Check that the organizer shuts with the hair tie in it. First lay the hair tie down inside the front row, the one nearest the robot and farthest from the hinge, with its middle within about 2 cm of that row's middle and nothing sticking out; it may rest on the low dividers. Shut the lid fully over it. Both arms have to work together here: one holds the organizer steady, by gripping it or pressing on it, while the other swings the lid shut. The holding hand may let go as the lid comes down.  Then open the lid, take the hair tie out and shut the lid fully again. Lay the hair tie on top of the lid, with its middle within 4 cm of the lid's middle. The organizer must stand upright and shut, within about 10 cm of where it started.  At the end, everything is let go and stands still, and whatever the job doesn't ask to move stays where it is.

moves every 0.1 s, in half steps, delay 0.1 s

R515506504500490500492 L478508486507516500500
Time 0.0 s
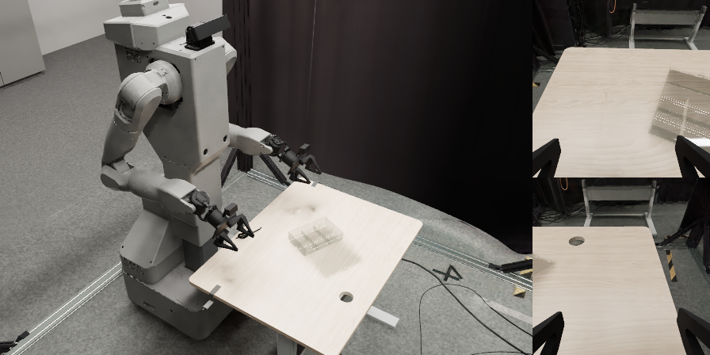C535 R483790569575536445442498419089e356781665 L552793669575537446443497418089e419781757

R530514508500482500492 L454514476513530501500
R537516508500478500485 L441518470516540499495
R538512505500478500491 L442520477516538499495
R539512507500478500486 L443520474516538499494
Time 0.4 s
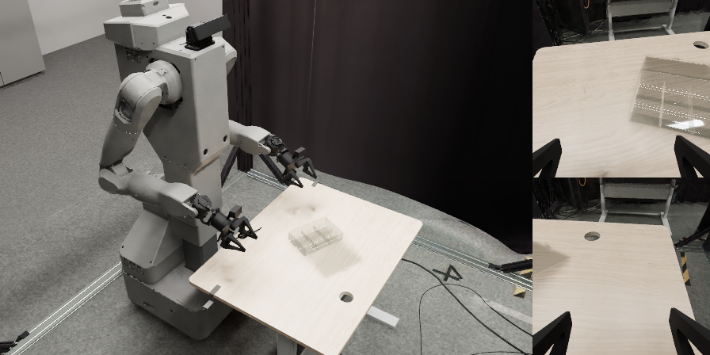C535 R488793572581537455452498412074e356782660 L544795664564541435428503431086e424780766

R541514506500478500492 L443516474518538497500
R539512504500478500486 L443514474518538497495
R539510504502478499491 L445514473516538499500
R539510504502478499486 L447516473516538499495
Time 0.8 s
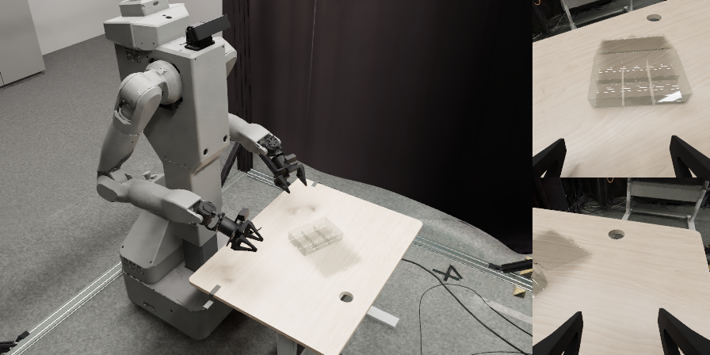C535 R496797575588538471469498405053e356784648 L531800658543549424411510456079e435777779

R539512504500478500491 L449514472516540499500
R539512507500478500486 L450514474518538497495
R539510504499478498491 L452514472518538497500
R539510504499478498486 L451516471516538499495
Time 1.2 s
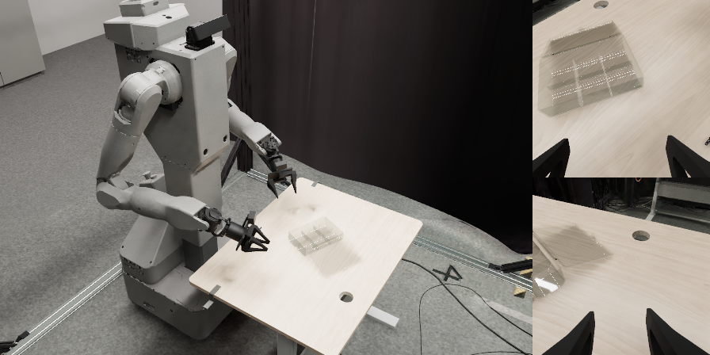C535 R503801577591538484483499401037e358785639 L521802652525556421403514479074e447775785

R539512504500480500491 L452516472515538497500
R539510504500480500486 L456516475517536496500
R539510504502478499492 L453514474517538496500
R537510501502478499487 L456512472515538497494
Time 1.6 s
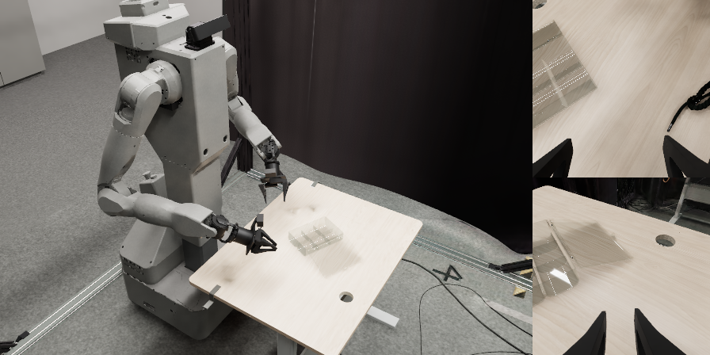C535 R511805580592539501501499400017e363785627 L507807646501566424402515511070e465774786

R537510497500478500492 L458512471515536497494
R535510498500478500487 L461514471515536497494
R536512499501478497493 L461512471515536497500
R537516497501480497500 L469514473515536497495
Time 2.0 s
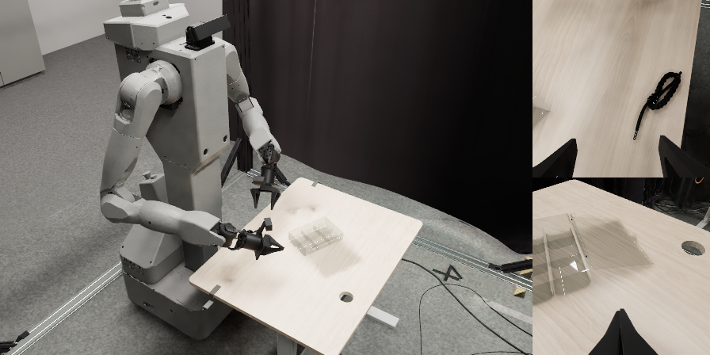C535 R517809582591539516518499402000e369785617 L496811640482573434409512539062e480775781

R539522497500480500500 L475514474514536495500
R538522495500478500500 L475520474514536495500
R536520492500480500500 L476522473512534496500
R524508489499490498500 L490512478508520497500
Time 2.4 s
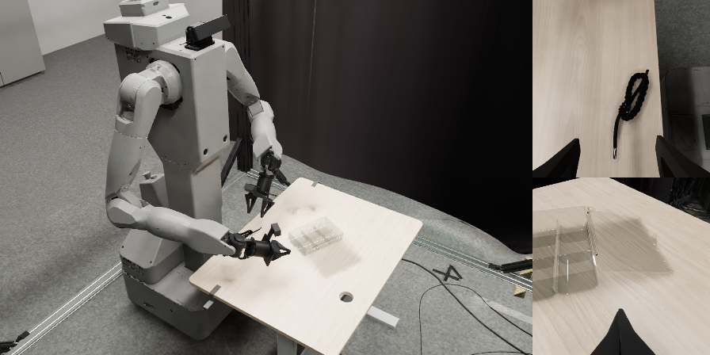C535 R523814583587540529532500405000e375785610 L489815637469579447420508559058e491775774

R520508491501490497500 L495512482506518498500
R520510498501486497500 L484518487507524500500
R518522497501486502500 L486524487509524499500
R516504491 L498508487505512497500
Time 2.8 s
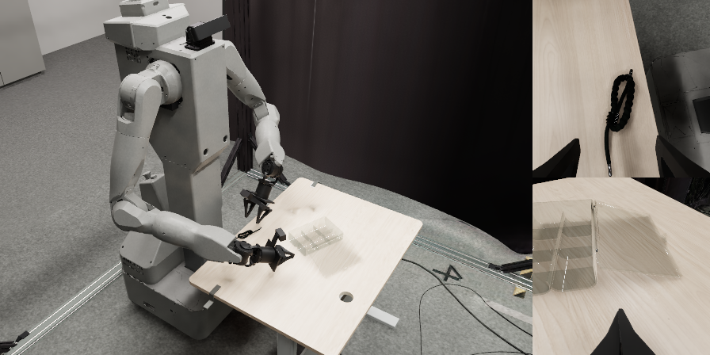C535 R526820583583540539542501409000e381784605 L486821635461583459432504573058e498775766

R516496491501496497500 L496504488503510498500
R514498495501494497500 L493508493504512499500
R512506496502494499500 L492512491506512501500
R513506498502494499500 L492508491504512499500
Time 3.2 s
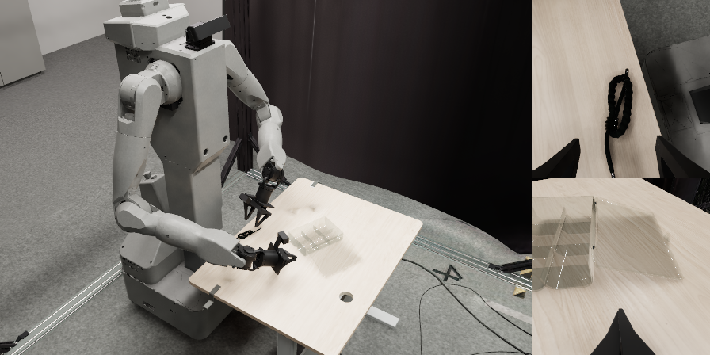C535 R528820582582540542546500411000e385783603 L486823634459584464437502578058e502775762

R513504498502494499500 L493508490504512499500
R516502499500494500500 L492508491504512499500
R513498498 L497504492503508501500
R509494499 L498500494
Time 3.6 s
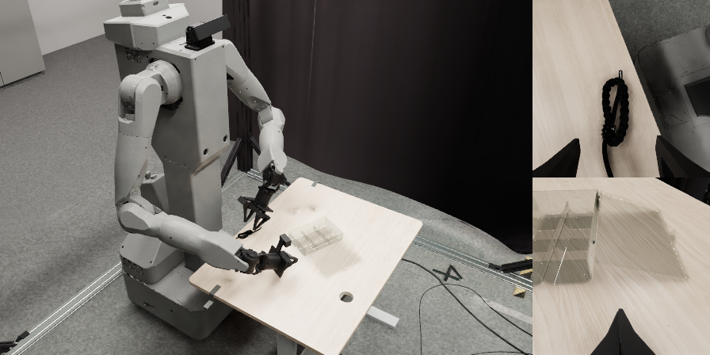C535 R529822582580540545549500413000e387783601 L485824633457585470443500582058e503775758

R504492499 L498498497
R504494499 L496498498
R506496501 L494496499
R504496502 L494498499
R503496501 L496498498
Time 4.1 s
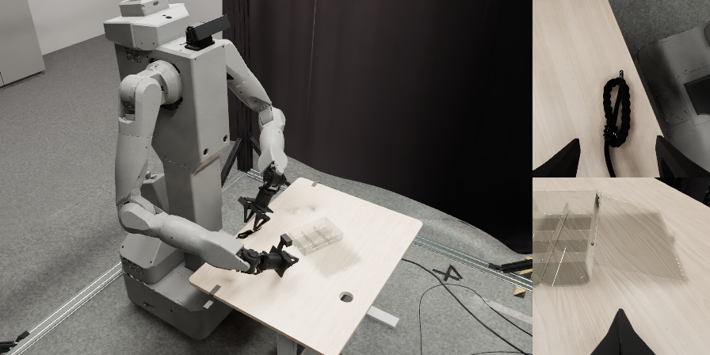C535 R529822581580540545549500413000e388783601 L485825633457585470444500583058e504775757

R502496499 L496498498
hold
hold
hold
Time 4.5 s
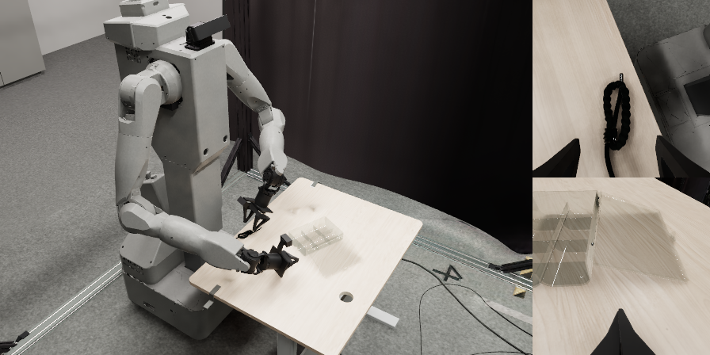C535 R529822581580540545549500413000e388783601 L484824632456585470444500583058e504776757

L499504498
L495508496500498500500
L494510495
L491514494
L491516494500496500500
L493512493
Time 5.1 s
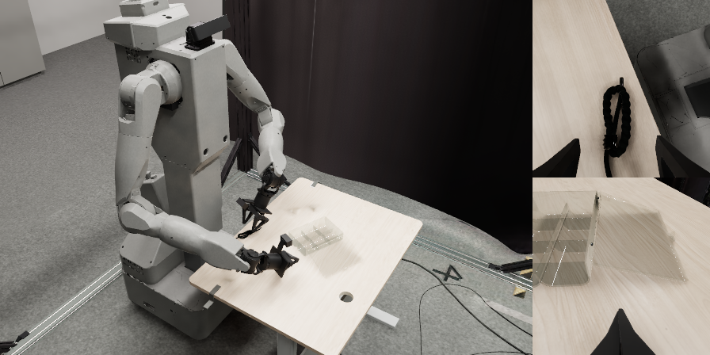C535 R529822581580540545549500413000e388783601 L483826632456585470443500582058e503776756

L492512496500498500494
L494514495500498500494
L495514496
L494516499
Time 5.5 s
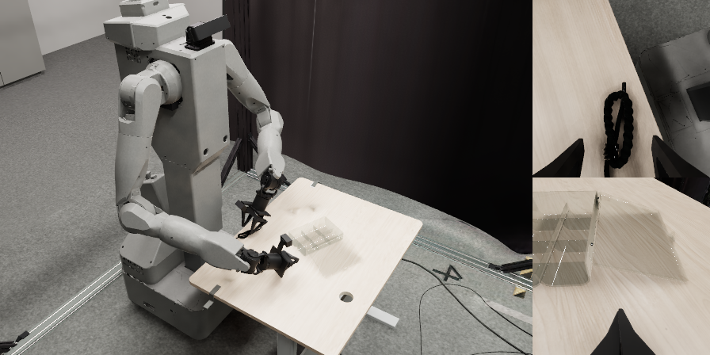C535 R529822581580540545549500413000e388783601 L482828630456585469442500582052e501777755

L494516499
L499516498
L499516498499500498495
L499518498499500498495
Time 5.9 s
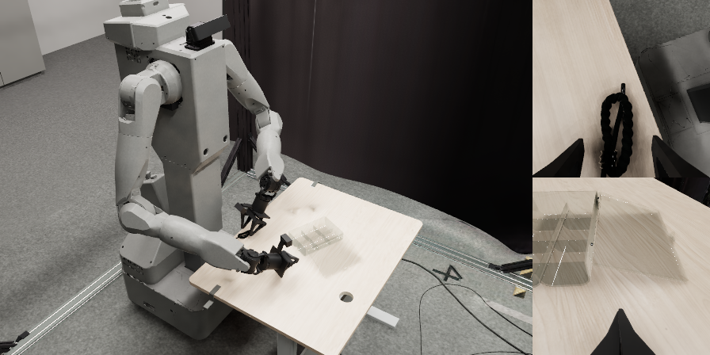C535 R529822581580540545549500413000e388783601 L482830630457585469442500581052e500778755

L497516499
L496518501
L496518498
L497516499
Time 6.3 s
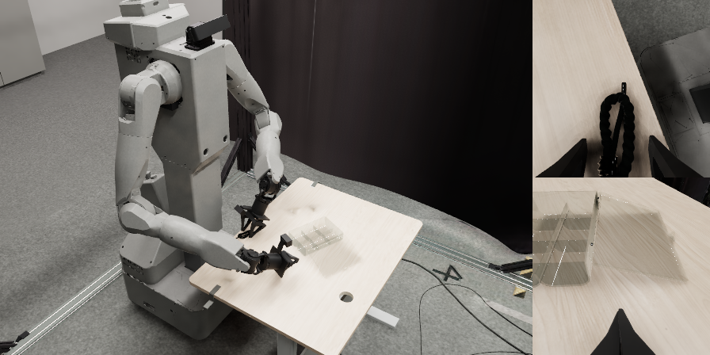C535 R529822581580540545549500413000e388783601 L481833630457585469442500582047e500778755

L500500500
L500500500
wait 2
L500500500500500500487
L500500500500500500487
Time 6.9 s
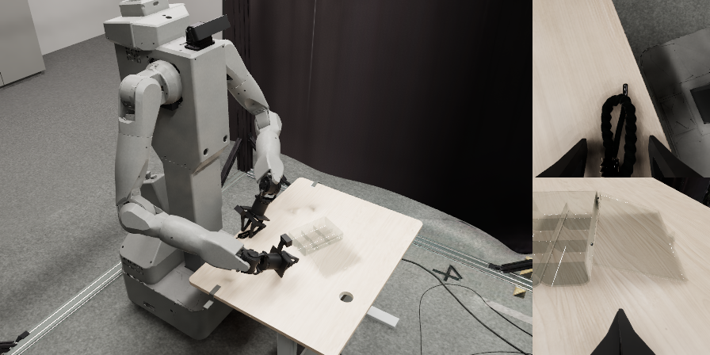C535 R529822581580540545549500413000e388783601 L481833630457585469442501582045e499778755

L500500500500500500460
L498500501500500500467
L498500501500500500478
L500500500500500500479
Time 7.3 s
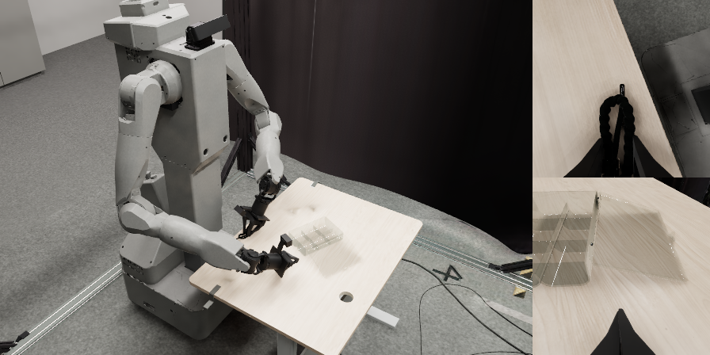C535 R529822581580540545549500413000e388783601 L481832629457585468442501581022e500778755

L500500500500500500479
L501456502
L500412500
L497426495
L510466490
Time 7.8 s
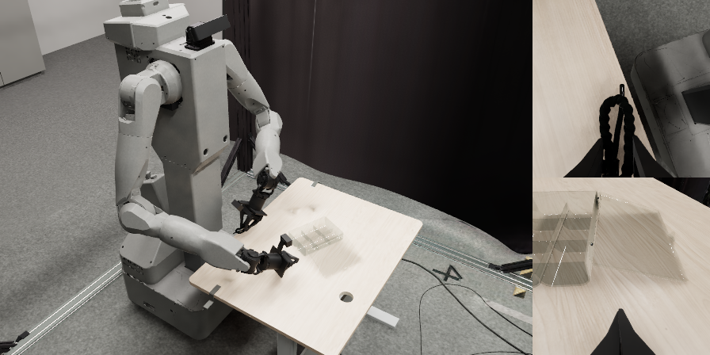C535 R529822581580540545549500413000e388783601 L479821630456584469443500582022e501778755

L509500499
L504504502
hold
hold
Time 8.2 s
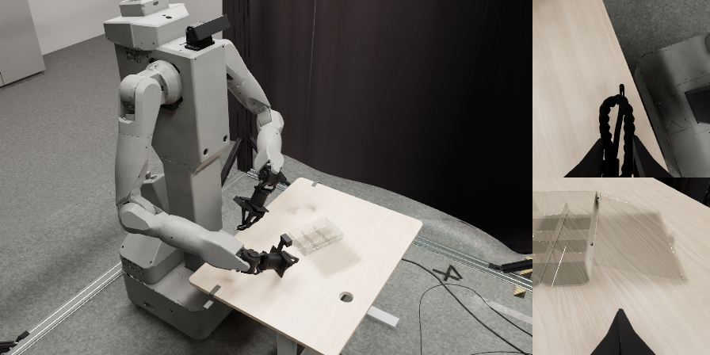C535 R529822581580540545549500413000e388783601 L481821630457585469442501582022e503777754

L522476497
L545454495500502500490
L568462492
L588476483
L582494489499502498490
L577500495
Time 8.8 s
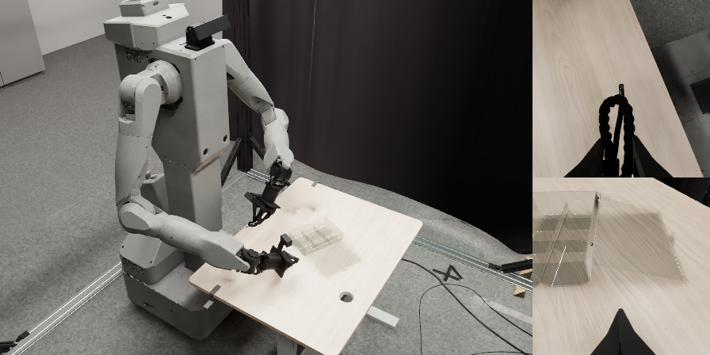C535 R529822581580540545549500413000e388783601 L496816627457585468443502582022e509774752

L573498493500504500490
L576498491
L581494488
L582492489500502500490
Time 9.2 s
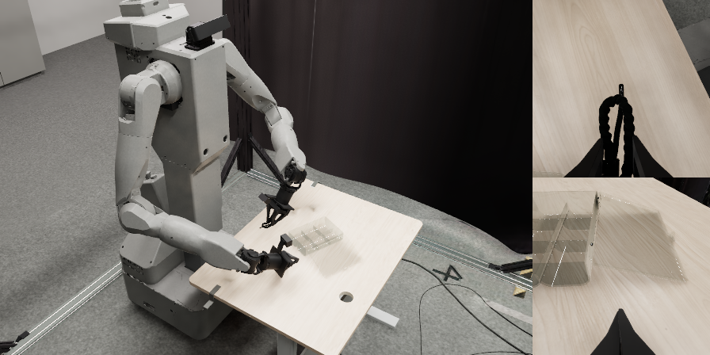C535 R529822581580540545549500413000e388783601 L509817627456585470444501583011e514772750

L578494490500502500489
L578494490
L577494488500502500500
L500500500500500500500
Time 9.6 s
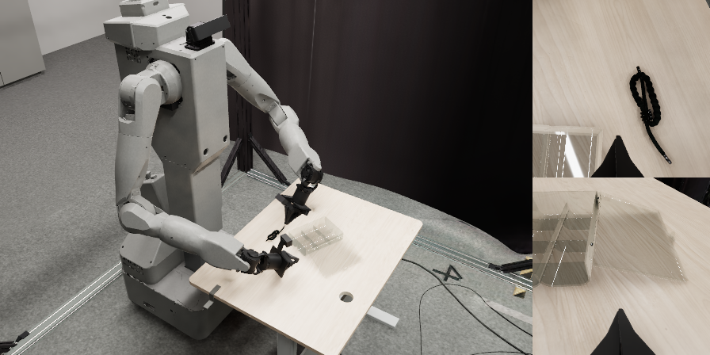C535 R529822581580540545549500413000e388783601 L524817626456585471445500584000e518769747

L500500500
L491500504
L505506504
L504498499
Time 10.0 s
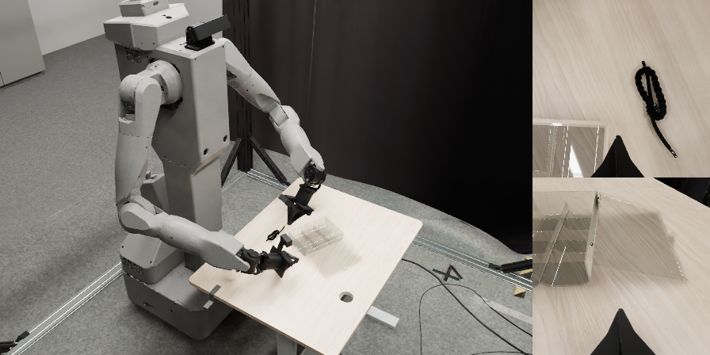C535 R529822581580540545549500413000e388783601 L523817626455584470445500583000e518769746

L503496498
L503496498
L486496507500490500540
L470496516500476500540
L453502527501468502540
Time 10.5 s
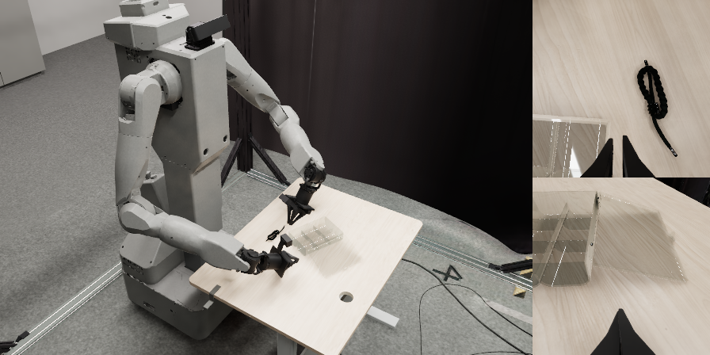C535 R529822581580540545549500413000e388783601 L523815626459584465438502578028e516770749

L446514535504470502522
L461516524504484502509
L469514519501486502511
L484512511499482498509
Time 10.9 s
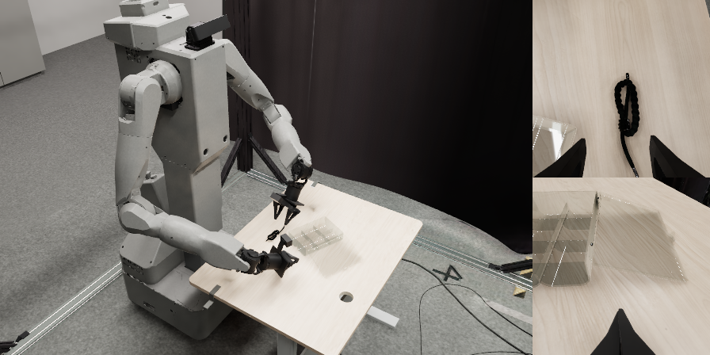C535 R529822581580540545549500413000e388783601 L515818631463585462427499568053e509773757

L485508510499484498505
L484520511
L489522505
L497518499
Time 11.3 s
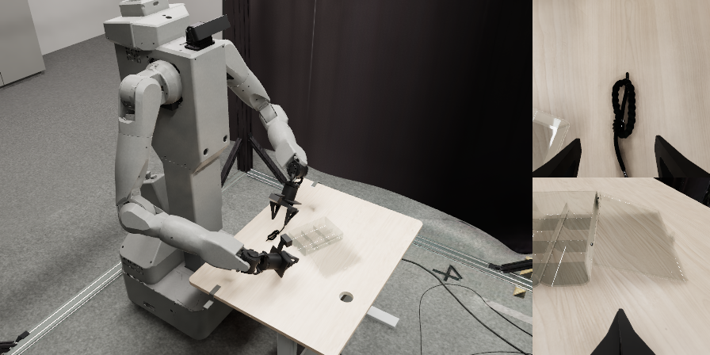C535 R529822581580540545549500413000e388783601 L513820632467585459422500563057e506774760

L500518500
L498518501
L497518499
L496516501
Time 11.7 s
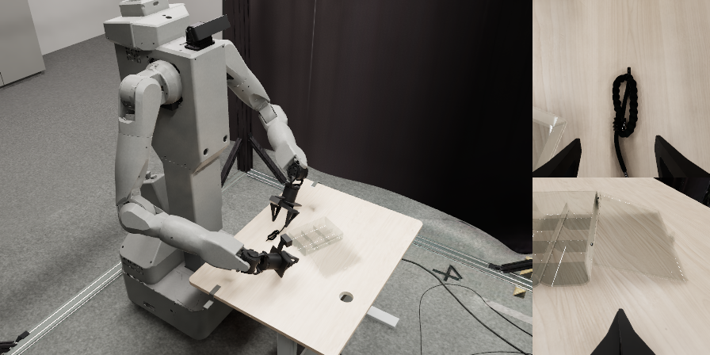C535 R529822581580540545549500413000e388783601 L514823633467585459422500562057e505774760

L496510501
L497506499
L497504499
L497504499
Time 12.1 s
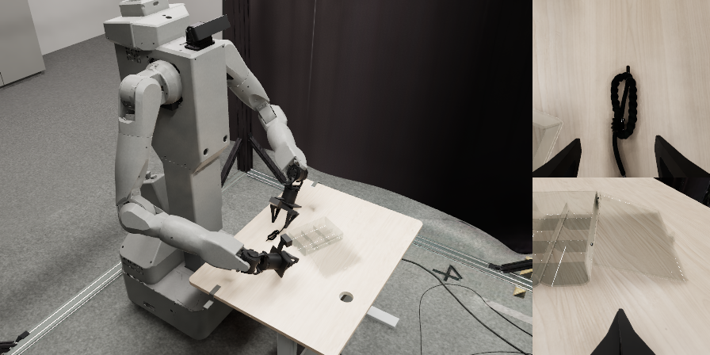C535 R529822581580540545549500413000e388783601 L514824633467585459422500562057e504774760

hold
L497504499
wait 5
L498504497
L494508495
L491510494
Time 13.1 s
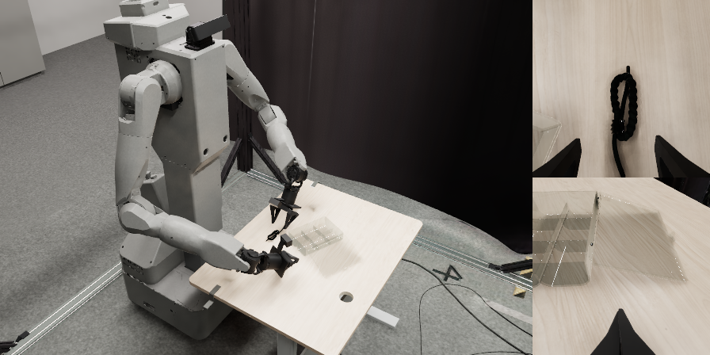C535 R529822581580540545549500413000e388783601 L514825632468585459422500562057e504775759

L491508494
L493510493
L494508495
L494510495
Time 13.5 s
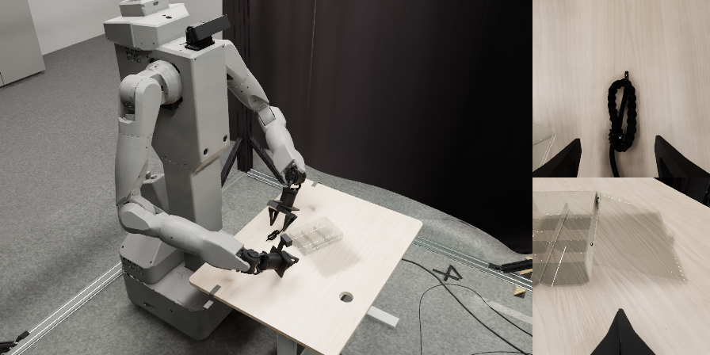C535 R529822581580540545549500413000e388783601 L512827631467585459422500562057e503776758

L491510494
L494510495500498500500
L492510496501498502495
L492510496501498502495
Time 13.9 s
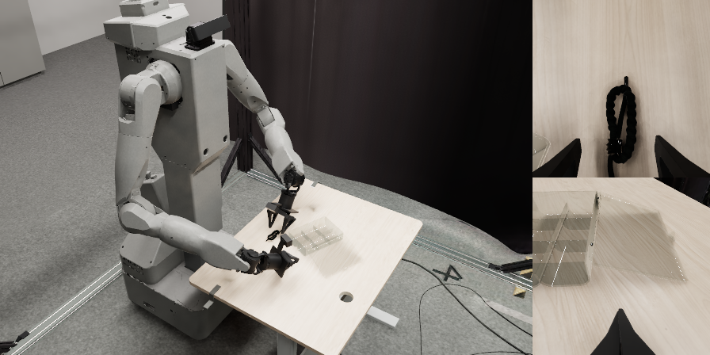C535 R529822581580540545549500413000e388783601 L511828630467585459422500562056e502777757

L494510495
L495512496
L496514498
L500512500
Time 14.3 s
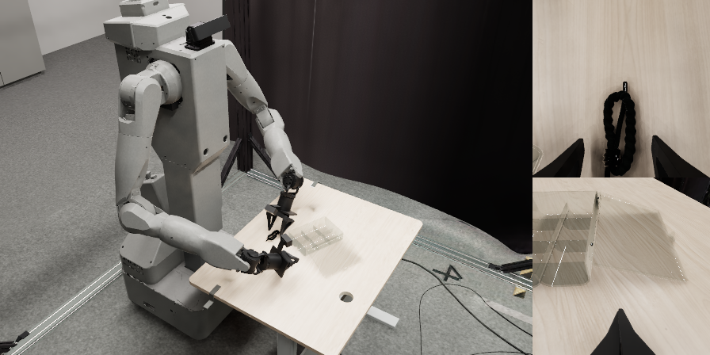C535 R529822581580540545549500413000e388783601 L510831629468585459421500561052e501777756

L500512500500500500495
L499514498500500500495
L497514499
L497514499
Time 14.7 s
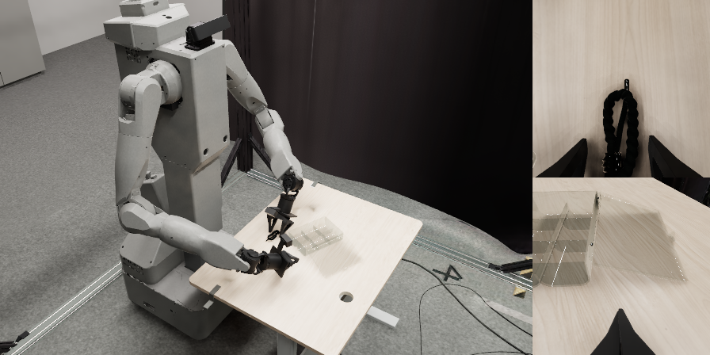C535 R529822581580540545549500413000e388783601 L510833629468585458421500562047e500778756

L497518499
L500500500
L500500500500500500500
L498500501
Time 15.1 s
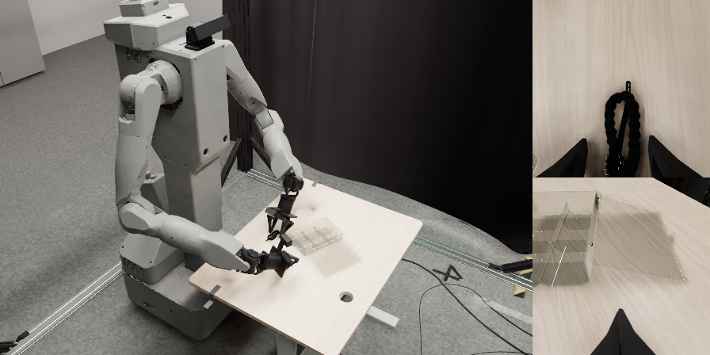C535 R529822581580540545549500413000e388783601 L510833628467585458421500562047e500778756

hold
L499500503500500500487
L499500503500500500487
L497500502500500500460
L498500501501500502467
L497500502501500502478
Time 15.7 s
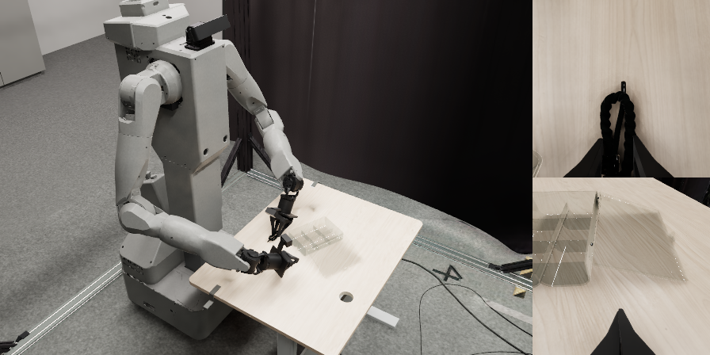C535 R529822581580540545549500413000e388783601 L510833628468585457421501562023e500778756

L497500502501500502478
L499500503500500500478
L498460501500508500490
L498420501500516500490
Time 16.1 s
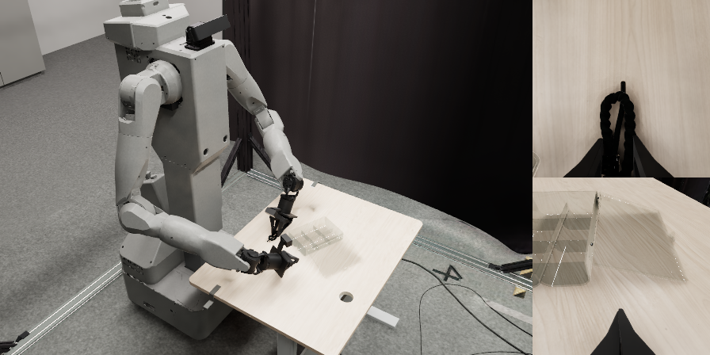C535 R529822581580540545549500413000e388783601 L509832629466585459422499563023e502777755

L523408494499520498490
L555416484497518495490
L580452482497516495490
L584478484498514497490
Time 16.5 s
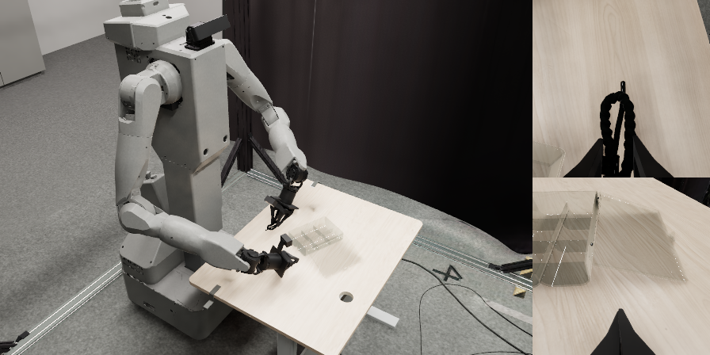C535 R529822581580540545549500413000e388783601 L513817628460585464433500574023e510773753

L576494487499510498490
L571492487500512500490
L570490486500512500490
L572488482499510498490
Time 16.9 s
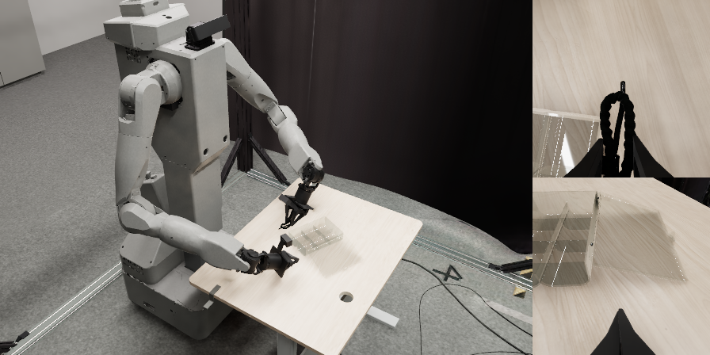C535 R529822581580540545549500413000e388783601 L527818627457585469440499580023e517770748

L547488484499506498490
L535490488499504498490
L531492488498506501490
L532496490498506501490
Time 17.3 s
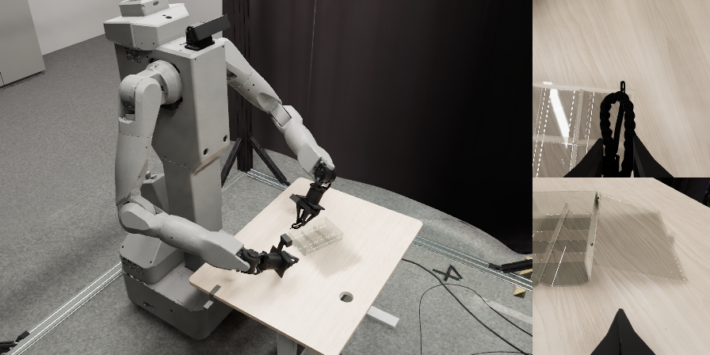C535 R529822581580540545549500413000e388783601 L535816625457585470443500582023e521768743

L530494491
L526490492499504498490
L520492494e522482490
L519494492500504500490e523482491
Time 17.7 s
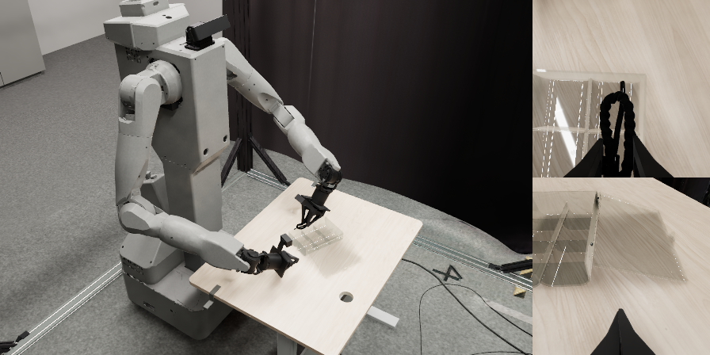C535 R529822581580540545549500413000e388783601 L539817624455585472446499584022e523766740

L523490491
L528492495
L521492495499500498490
L511494498
